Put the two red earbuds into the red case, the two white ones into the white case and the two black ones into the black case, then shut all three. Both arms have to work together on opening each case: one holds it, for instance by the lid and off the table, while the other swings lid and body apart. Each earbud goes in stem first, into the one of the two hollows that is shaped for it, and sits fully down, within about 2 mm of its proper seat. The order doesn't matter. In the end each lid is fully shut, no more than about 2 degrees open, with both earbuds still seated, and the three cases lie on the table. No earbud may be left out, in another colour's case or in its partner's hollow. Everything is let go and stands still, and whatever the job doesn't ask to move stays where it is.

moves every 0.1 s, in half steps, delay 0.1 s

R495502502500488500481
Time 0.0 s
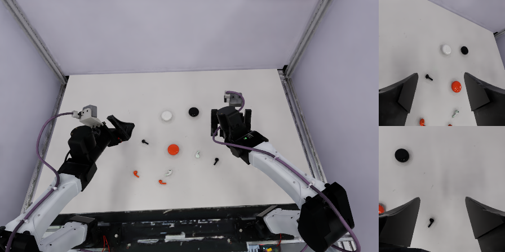C559 R537692365502558581600497499084 L438680358519533593587450500084

R489502507498474499481
R458508524496454499486
R426506542500436500500
R384508561501426503500
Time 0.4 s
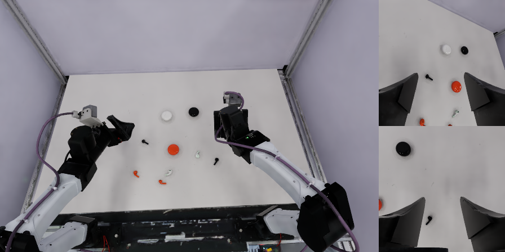C559 R536695365495562578600497509066 L438680358519533593587450500084

R357504575503422503500
R345488588508426507500
R339476590514430509500
R339476586515432512500
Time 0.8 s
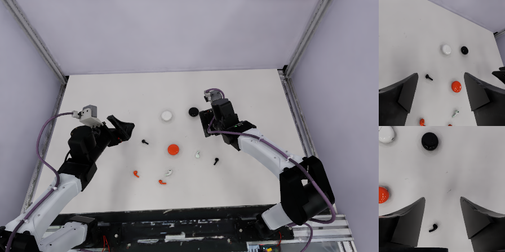C559 R520704373472569567592499539066 L438680358519533593587450500084

R341482580516434510500
R345490580514436509500
R347494576512438508500
R348500572509434510500
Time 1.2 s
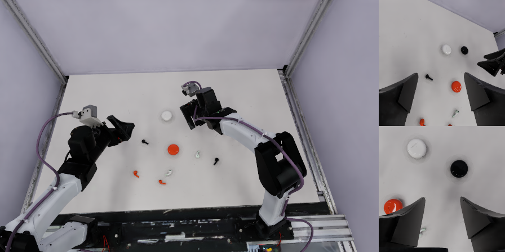C559 R500708385453568556578501563066 L438680358519533593587450500084

R351508565507432509500
R365522555504426506500
R379538545501420504500
R409538519499424502500
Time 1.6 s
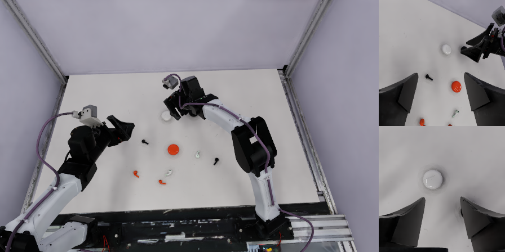C559 R480713398437566542557502582066 L438680358519533593587450500084

R437534499497430501500
R469528481497450501500
R482514483499466504500
R488502487501480504500
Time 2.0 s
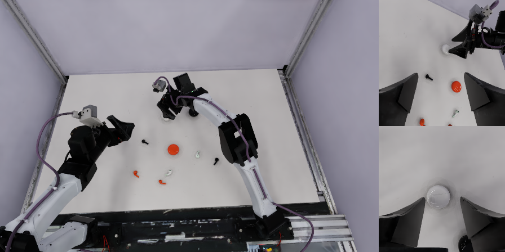C559 R471722400429567521532505594066 L438680358519533593587450500084

R489494494502486505500
R488492498502490505500
R490492499502490505500
R490492499502492505500
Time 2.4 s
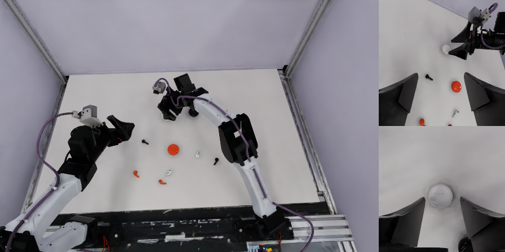C559 R471722399428567518529505596066 L438680358519533593587450500084

R490494499502492505500
R490494499501494504500
R493494502
R494492504
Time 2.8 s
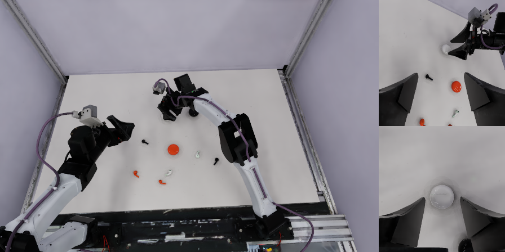C559 R470723399427566516526505596066 L438680358519533593587450500084

R497490503
R499492502
R502496501
R502496501
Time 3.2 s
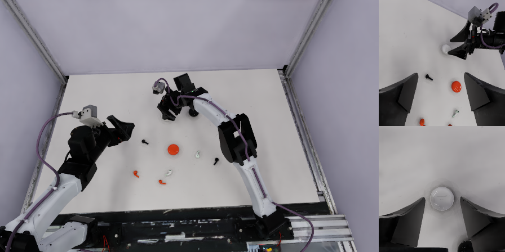C559 R469722399426565516525505597066 L438680358519533593587450500084

R500496500
R500496500
R500496500
R502496501
hold
R502496501
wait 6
R499510497
R498520495
R498522493
R499528496
R497524501
R496518505
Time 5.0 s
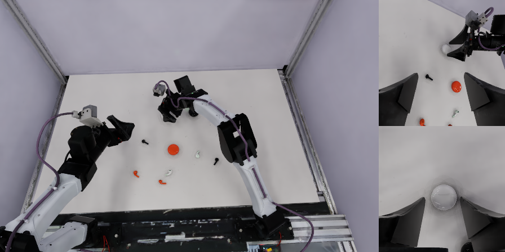C559 R470725397426566514525507597066 L438680358519533593587450500084

R496520505
R497524503
R497526501
R497528503
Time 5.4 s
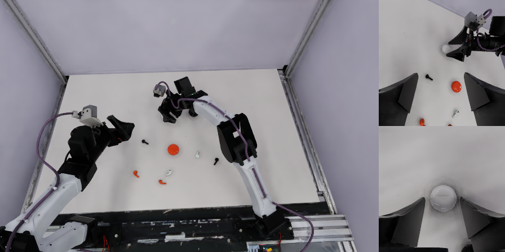C559 R470726398426565515525506597066 L438680358519533593587450500084

R497528501
R497526501
R498526499
R498526499
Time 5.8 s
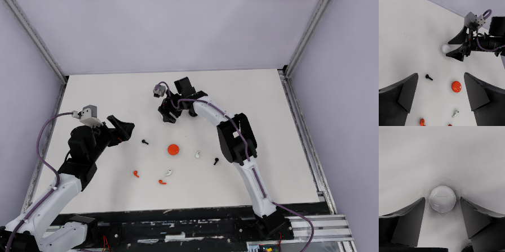C559 R470726398426565516525505597066 L438680358519533593587450500084

R498524499
R499526497
R499524497
R499520497
